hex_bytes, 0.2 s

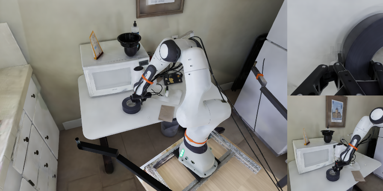R -39 1033 1027, -1 100 0, -98 0 -18, 42. Camera 1059, 0 68 74, 100 0 0

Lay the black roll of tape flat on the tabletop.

7F58078118048078063F6
